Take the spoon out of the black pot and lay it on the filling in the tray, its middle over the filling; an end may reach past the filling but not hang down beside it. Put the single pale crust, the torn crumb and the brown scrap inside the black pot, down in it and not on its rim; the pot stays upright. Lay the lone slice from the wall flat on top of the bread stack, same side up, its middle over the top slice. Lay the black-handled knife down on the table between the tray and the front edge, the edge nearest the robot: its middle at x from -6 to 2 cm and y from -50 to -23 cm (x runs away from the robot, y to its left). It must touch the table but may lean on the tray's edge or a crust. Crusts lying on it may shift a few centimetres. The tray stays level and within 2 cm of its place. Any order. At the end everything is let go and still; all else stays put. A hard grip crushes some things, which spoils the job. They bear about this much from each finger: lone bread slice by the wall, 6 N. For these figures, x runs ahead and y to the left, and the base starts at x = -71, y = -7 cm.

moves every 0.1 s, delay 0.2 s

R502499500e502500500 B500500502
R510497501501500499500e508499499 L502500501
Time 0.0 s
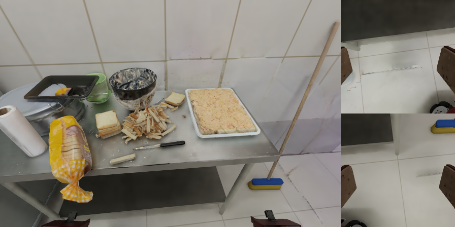C540 R602709310500586550600500500074e607637201 L399713308498588548600503498074e394637202 E500542

R518494502502500499500e514497497 L502500501
R527490502503501499500e521496495
R534486503504501498500e528493494
R539481504505500498500e535491493
R544476504506500498500e540487492
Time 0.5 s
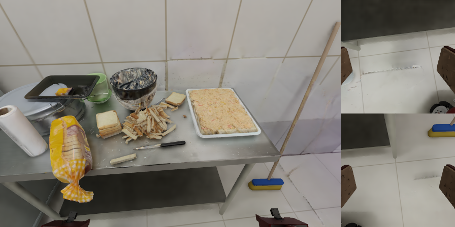C540 R610705311500584554600500499074e613636200 L399713308498588548600503498074e394637202 E500542

R547470503506500498500e544483491
R548465503506499498500e547478491
R549459504507498498500e550473490
R547453503507498498500e552467490
R543448503507497498500e552461491
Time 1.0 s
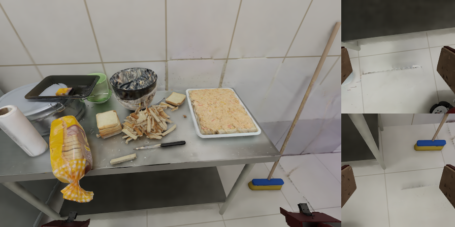C540 R632690314502578563600498500074e634627196 L399713308498588548600503498074e394637202 E500542

R538444502506495497500e552454492
R531441501505495498500e550447493
R525438500505494499500e547441494
R518437499504493498500e543435495
R510438497503493499500e538430499
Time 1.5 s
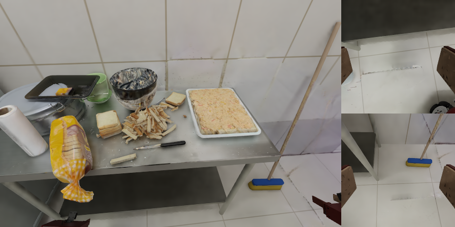C540 R651657315497569573600496508074e662601192 L399713308498588548600503498074e394637202 E500542

R502439496501492500500e532425501
R495442495499492500500e525422505
R489445495498493500500e518420508
R484449493497493500500e510418511
R479453492495494500500e503417514
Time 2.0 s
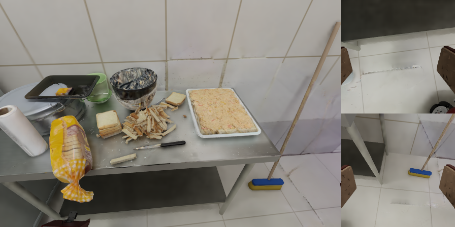C540 R650627313486568572598497522074e677564193 L399713308498588548600503498074e394637202 E500542

R475460491494495500500e495420517
R473466490493496500500e488422519
R472469490492497500500e481426520
R472475489492498500500e475431522
R473480489492499499500e469436522
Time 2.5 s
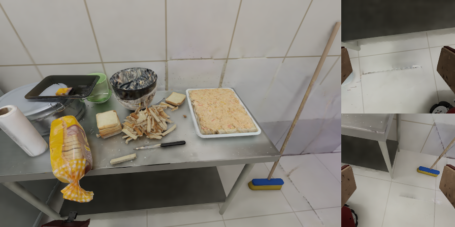C540 R635606308479575563595502531074e674524201 L399713308498588548600503498074e394637202 E500542

R475485489491501498500e465442523
R476489490491502498500e462448523
R478492490492502498500e461454522
R481495490493503498500e460460521
R484497491493504497500e460466519
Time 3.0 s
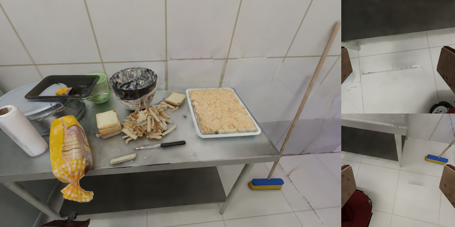C540 R622599302480583552596505529074e660497211 L399713308498588548600503498074e394637202 E500542

R486498493494504497500e462471518
R488499494495503497500e465476516
R491500494496503497500e468481514
R493501495496503497500e473485511
R495501497497503497500e478489509
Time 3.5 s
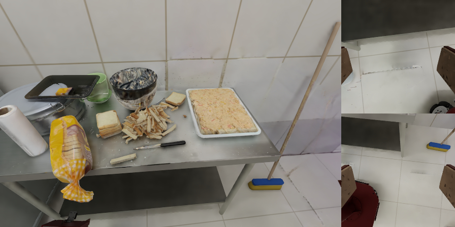C540 R614598298486589543598505521074e641481220 L399713308498588548600503498074e394637202 E500542

R497501498498502498500e484493506
Re490495503
Re495498501
hold
hold
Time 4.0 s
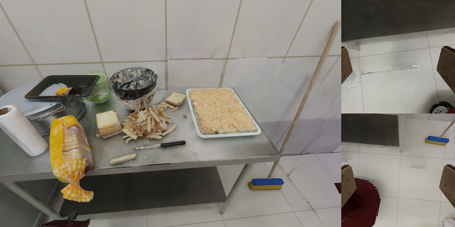C540 R612598296489591540598503518074e633477224 L399713308498588548600503498074e393637202 E500542

hold
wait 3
R493502501499492496492 L492473496497499499500
R487503502498485493492 L483446492493497499500
R485503503498483493489 L481440492493497499500
R486504503498484493491 L483444493494497499500
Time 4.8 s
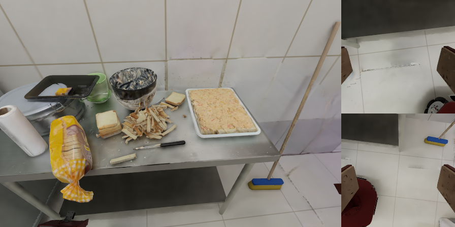C540 R611599297490592539597500525069e632477225 L397706306499589545600502499074e392637203 E500542

R487504503498484493488e506506512 L482444492493497499500
R486504503498484494490e509508511 L482441493493497499500
R486504504499483494488 L483440494494497499500
R486504503498483494490 L485440495496497500500
R486504502498483494488 L488439497497498500493
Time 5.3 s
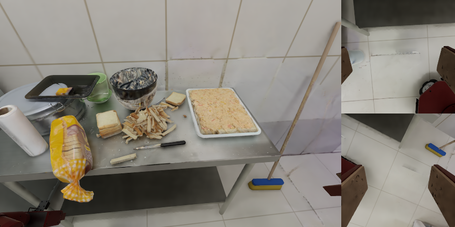C540 R603600298491594533584490553051e631479232 L387675302498595532600501504074e384636214 E500542

R486504502498483494490 L490438498498499500493
R486504503498483494488 L494438500500499500489
R486504503498483495490e501507516 L497438502502499500491
R485504503497483495488e502508516 L503439506503499500488
R486504503497483495490 L507440510504500500490
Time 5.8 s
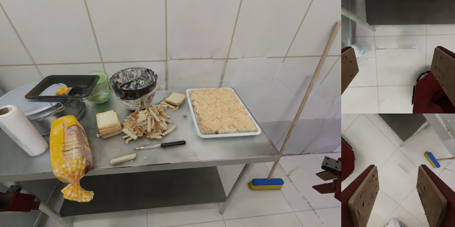C540 R596602300492596527561483577031e629480240 L382643300497596528600501508062e381630238 E500542

R486504503498483496488 L513443515503501500491
R486504503498483496490 L517446518502500500494
R487504502498484496492 L519453520502500500495
R488504502498486497494 L516460519
R491503502498489498500 L516469517
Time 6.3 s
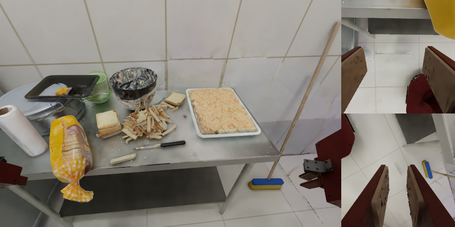C540 R588604301493598520529483594010e628484248 L389611308497594533600500510046e381612267 E500542

R493502502498491498500 L515475516
R495501501499494499493 L511483512e495480512
R496501500500496499493 L508489508e490484506
R498501500 L503495504
hold
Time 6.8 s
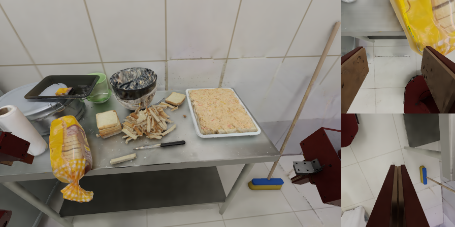C540 R584605302493598517515484598000e627486252 L396600315497594534600500509045e378599278 E500542

hold
hold
L502500500500501500500e500500500
L508499502500503501500e501497502
L516499505499505502500e503492506
L523498506497507503500e505487509
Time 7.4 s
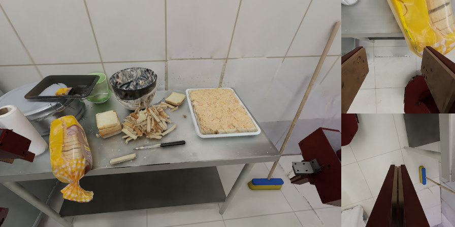C540 R584605302493598517514484598000e627486252 L398599316497594534600501507045e377596279 E500542

L529498506495509504500e507483512
L535499506494511504500e508479513
L539501504493511505500e509476514
L540503500492510506500e511472515
L540505497490509507500e513469515
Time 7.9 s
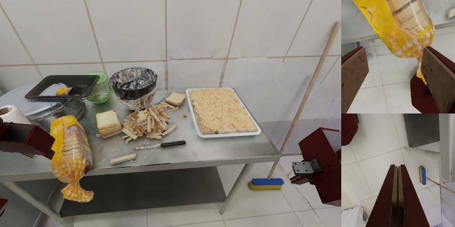C540 R584605302493598517514484598000e627486252 L413599319495597525599508490045e380586285 E500542

L537507494488508508500e515465515
L534509491487505508500e516463514
L529510489487501509500e517461512
L524510488487497509500e518459510
L519508489488493509500e519458508
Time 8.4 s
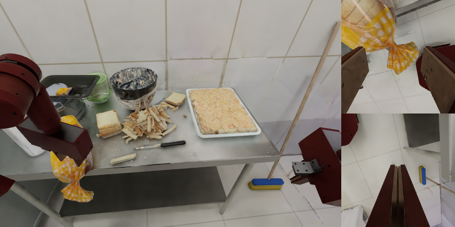C540 R584605302493598517514484598000e627486252 L433604315483598504595518476045e388569292 E500542

L515507491489489508500e520458505
L512505493491484508500e520458503
L509503498494481507500e521459500
L509500503496478505500e520460498
L508497509499475504500e520461496
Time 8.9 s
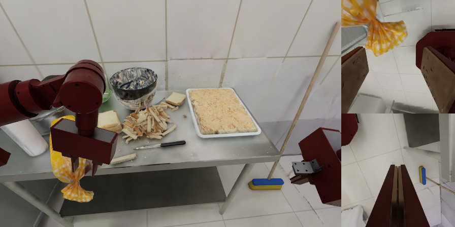C540 R584605302493598517514484598000e627486252 L440608310471594480596529494045e398547294 E500542

L508494517502474502500e520463494
L508491524505474501500e519466492
L507488530508474499500e518468491
L506484534511474498500e515470490
L505480538512476497500e514474490
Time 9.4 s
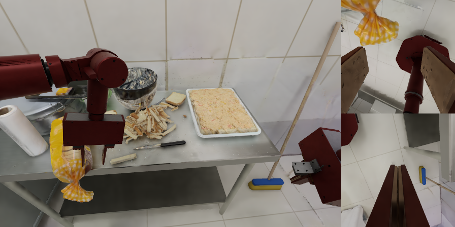C540 R584605302493598517514484598000e627486252 L444605318479593471588531536045e408530292 E500542

L504478539512479496500e514478490
L503476539513480496500e512480491
L502475536513483496500e510483491
L501476532511487496500e508486493
L500479526509490497500e507490494
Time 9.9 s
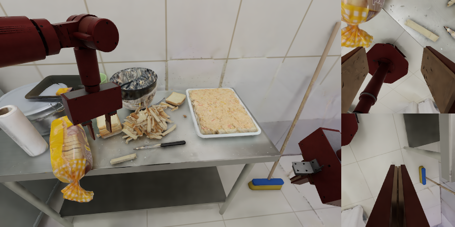C540 R584605302493598517514484598000e627486252 L446594339495599489564512576045e415517287 E500542

L500485519507492497500e505492496
L500491511504496498500e502495497
L500496504e501499499
hold
hold
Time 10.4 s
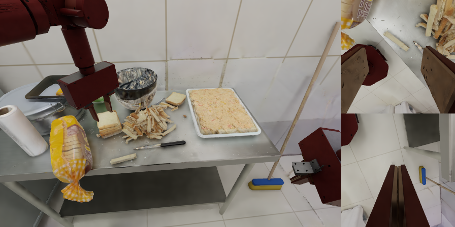C540 R584605302493598517514484598000e627486252 L446587348500600499555501583045e417513284 E500542

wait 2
B504497501
B508494502
B512492504
B515490504
B516489505
B516489505
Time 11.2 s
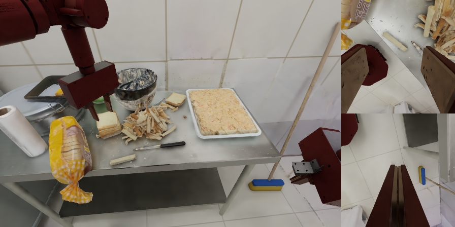C541 R579607302493598517514484598000e621488252 L441589347500600499555501583045e412515284 E500542

B516489505
B516489505
B516489505
B516489505
B516489505
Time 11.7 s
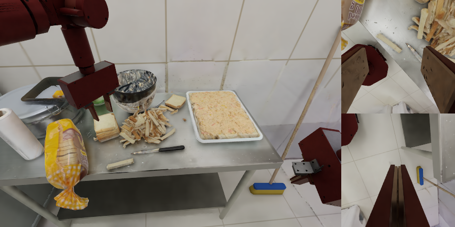C541 R585604302493598517514484598000e627485252 L447586348500600499555501583045e418512284 E500542

B516489505
B516489505
B516489505
B516489505
B516488505
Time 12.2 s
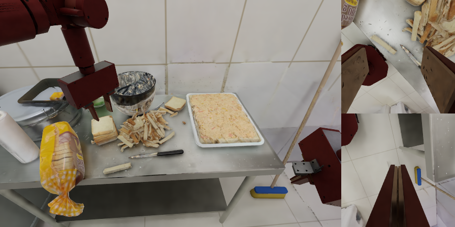C541 R586602305493598517513484598000e629483255 L448584349500600499555501584045e420510285 E500542

B516488505
B516488505
B516489505
B516489505
B516489505
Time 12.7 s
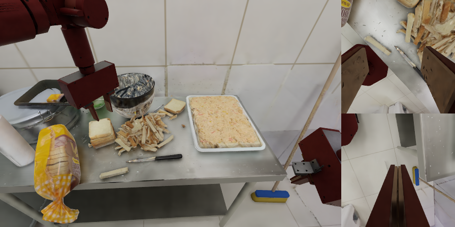C541 R580609306493598517513484598000e623490256 L442591351500600499555501584045e413517287 E500542

B516489505
B516489505
B516489505
B516489505
B515489505
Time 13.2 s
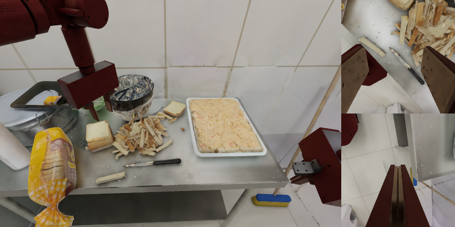C542 R584607303493598517513484598000e627488254 L446588347500600499554501584045e418515283 E500542

B515489505
B515489505
B516489505
B516489506
B516489506
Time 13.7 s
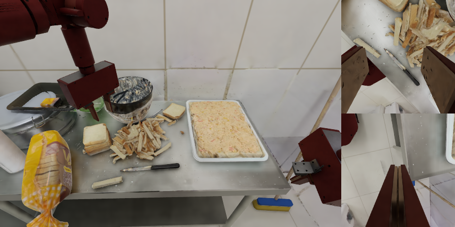C541 R584608306493598517514484598000e627489256 L447590352500600499555501583045e417516288 E500542

B516489505
B516489505
B516489505
B516489505
B516489505
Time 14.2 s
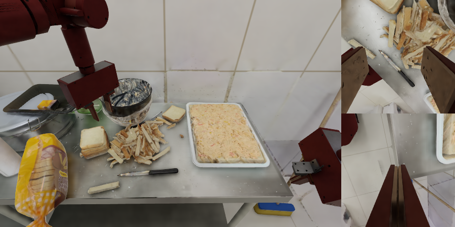C542 R584606301493598517514484598000e626487252 L446588347500600499555501583045e417514283 E500542

B516489505
B516489505
B516488505
B516488505
B516488505
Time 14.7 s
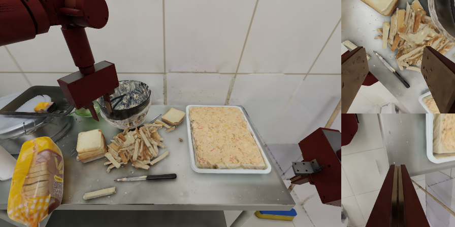C541 R586607305493598517513484598000e629488255 L448588349500600499555501584045e419515285 E500542

B516489505
B516489505
B515489505
B515489505
B515489505
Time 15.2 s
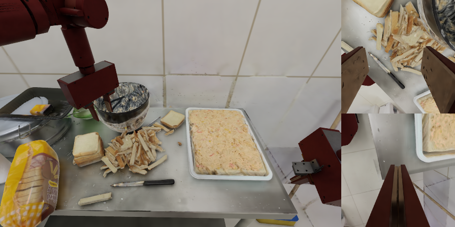C541 R585606304493598517513484598000e627486254 L446587348500600499555501584045e418513284 E500542

B516489505
B516489505
B516489505
B516489505
B516489506
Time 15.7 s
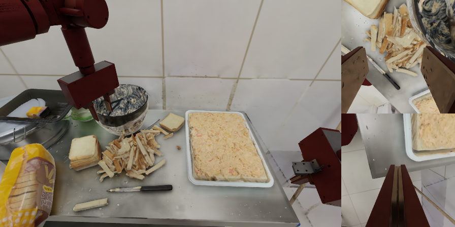C542 R584608303493598517514484598000e626489253 L446589348500600499555501584045e417516284 E500542

B516489505
B516489505
B516489505
B516489505
B516489505
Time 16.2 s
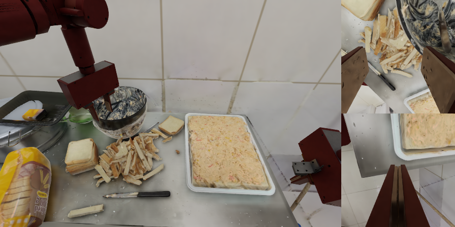C541 R583607302493598517514484598000e626488253 L445588348500600499555501583045e416515284 E500542

B516489505
B516488505
B515488505
B515488505
B515489505
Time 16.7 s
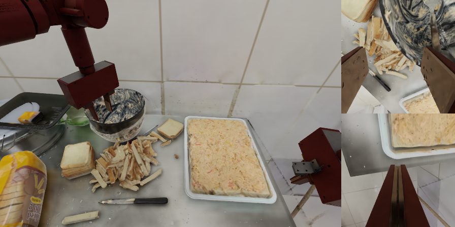C541 R581607306493598517513484598000e624488256 L443588350500600499555501584045e415515286 E500542

B516489505
B516489505
B516489506
B516489506
B516489505
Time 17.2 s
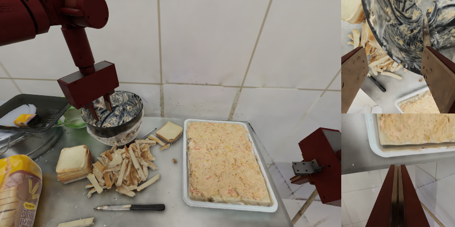C541 R585607302493598517515484598000e627488252 L448588349500600499556501583045e418515285 E500542

B516489505
B516489505
B516489505
B516489505
B515489505
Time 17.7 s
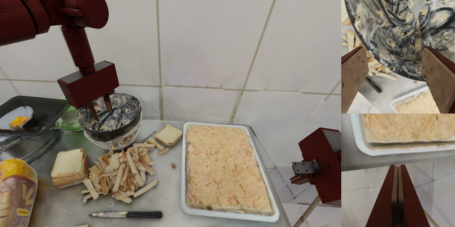C541 R584611305493598517514484598000e627491255 L447592351500600499555501583045e418518287 E500542

B515489505
B515489505
B516489505
B516488505
B516488505
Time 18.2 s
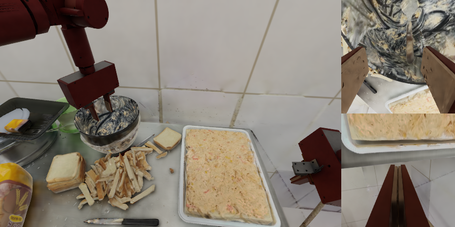C541 R585605299493598517515484598000e627486249 L448587346500600499556501583045e418513283 E500542

B516488505
B516489505
B516489505
B516489505
B516489505
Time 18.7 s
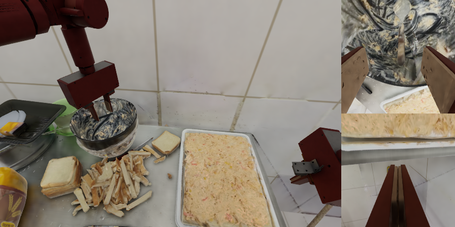C541 R586605304493598517514484598000e629486254 L448587350500600499555501583045e419513286 E500542

B516489505
B516489505
B515489505
B511491504
B507494503
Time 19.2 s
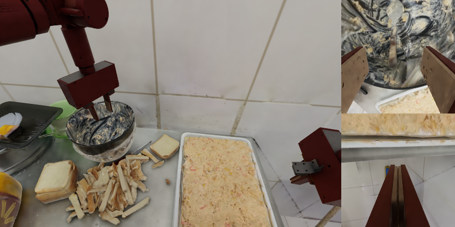C541 R583605302493598517514484598000e626486252 L445586348500600499555501583045e416513284 E500542

hold
hold
hold
hold
hold
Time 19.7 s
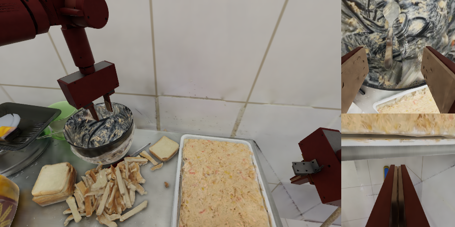C541 R585604302493598517514484598000e628485252 L448585348500600499555501583045e418513285 E500542

L497520498496502496495
L494540496493504492495
L493547495493504492495
L496545495494504493500e476531514
L499543494495502496500e480530512
L500543494497501498500
L502538495
